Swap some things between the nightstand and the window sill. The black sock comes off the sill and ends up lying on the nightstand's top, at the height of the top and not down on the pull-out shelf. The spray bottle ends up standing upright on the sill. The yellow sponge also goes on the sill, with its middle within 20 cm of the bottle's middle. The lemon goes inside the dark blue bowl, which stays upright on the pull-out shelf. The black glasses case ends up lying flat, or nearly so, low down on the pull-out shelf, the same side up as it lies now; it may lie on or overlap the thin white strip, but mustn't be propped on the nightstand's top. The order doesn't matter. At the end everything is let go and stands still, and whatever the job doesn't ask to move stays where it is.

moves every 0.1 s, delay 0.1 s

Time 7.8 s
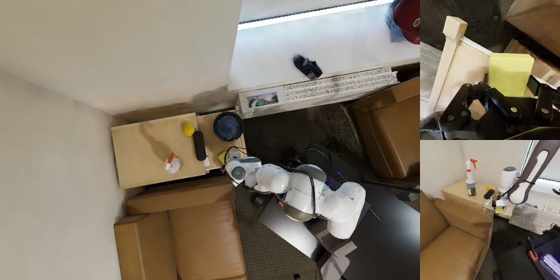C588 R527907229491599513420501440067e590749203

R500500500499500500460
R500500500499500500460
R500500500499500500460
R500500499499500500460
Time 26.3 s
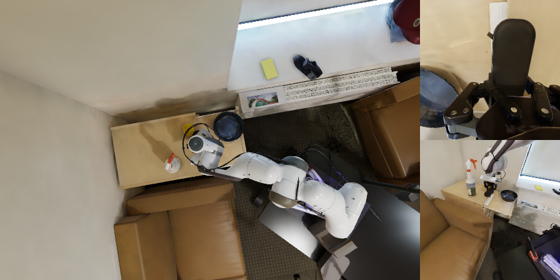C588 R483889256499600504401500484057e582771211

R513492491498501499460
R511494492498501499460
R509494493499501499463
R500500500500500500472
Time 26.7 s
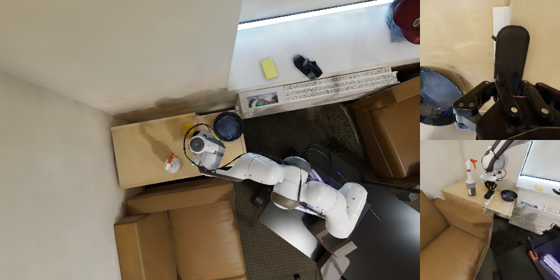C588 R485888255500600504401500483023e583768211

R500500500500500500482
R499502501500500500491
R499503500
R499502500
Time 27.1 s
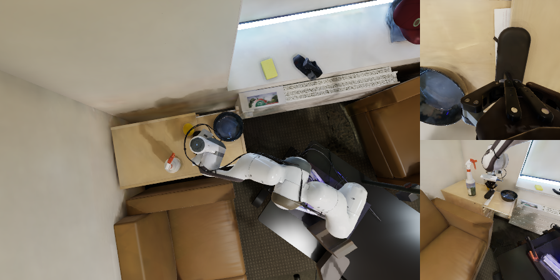C588 R486888255500600504401501483000e583767211

R498502501
R498502501
R495498503499500500540
R493495505498500501540
R489491507497501501540
R486487509495501501540
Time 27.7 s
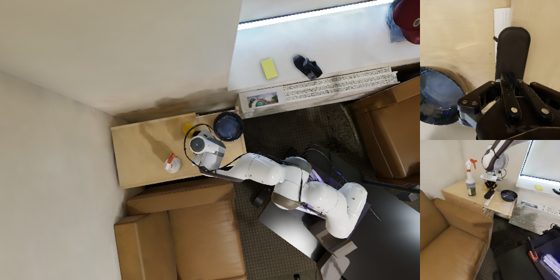C588 R485887255500600504401500483016e583767211

R489490507495501500540
R490495503495500500540
R492501499495500500540
R493505497495499500538
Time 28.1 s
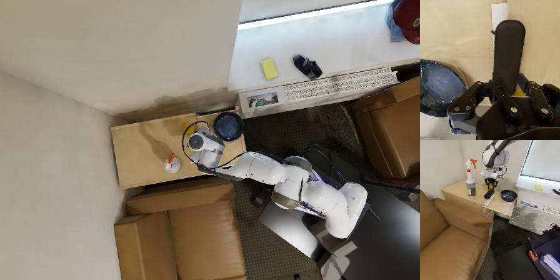C588 R484883258500600504401500485056e583767211

R493506496495499500529
R493506496495499501521
R492504498496500501512
R492501501497500502500
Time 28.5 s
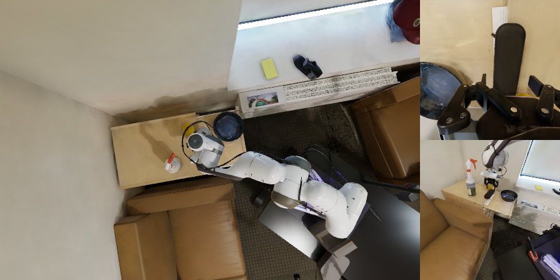C588 R484885257501600501401501484085e583768212

R493497503
R495496502
R498496501
R500498499
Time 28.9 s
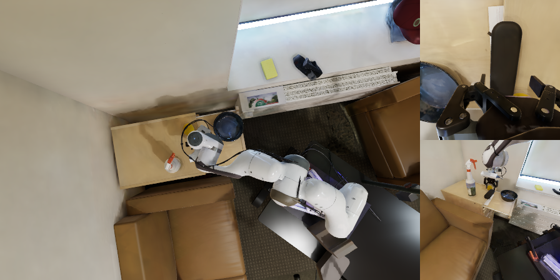C588 R482884258499600499401499484086e583771213

R501499498
R502500499
R502500499
R502500499
R502500499
R502500499
R502500499
R502500499
R502500500
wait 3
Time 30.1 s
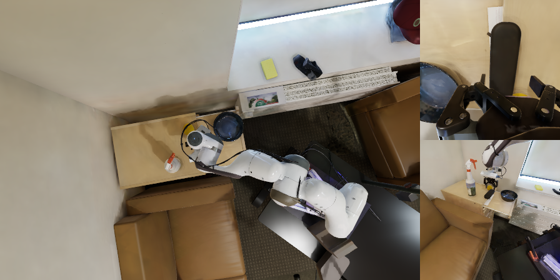C588 R482885257499600499401499484086e583771213

hold
R501509500
R501519500
R500529501
R498536502
R495536503
R494534504
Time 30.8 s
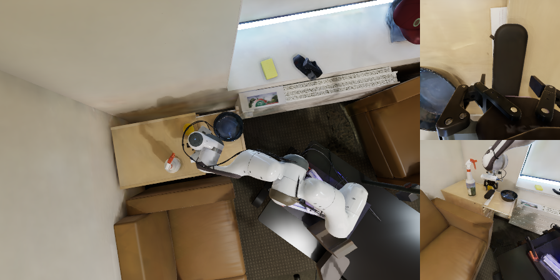C588 R484892256500600498401500484086e582773213

R492526506
R490519507
R489512507
R489508507
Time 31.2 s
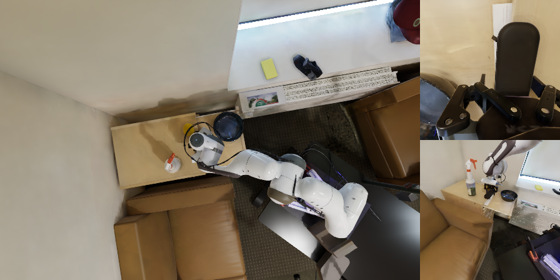C588 R485898255501600497401500484086e581777214

R489505507
R490503507
R491502506
R494501504
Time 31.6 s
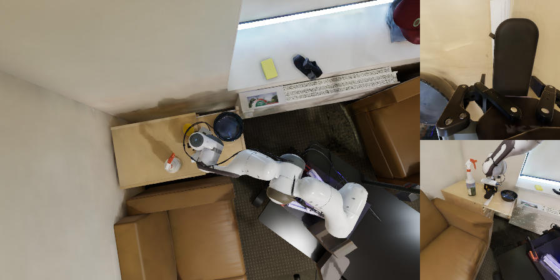C588 R483899256500600499401499484086e581779214

R496501503501500500460
R497501502501500500460
R498501502501500500460
R499501502501500500460
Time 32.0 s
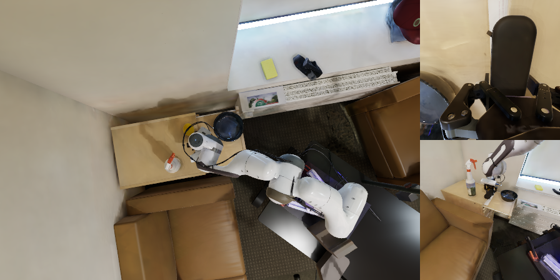C588 R482899257499600499401499484069e581779213

R499501502500500500460
R499501501500500500460
R500501501500500500460
R500501501500500500460
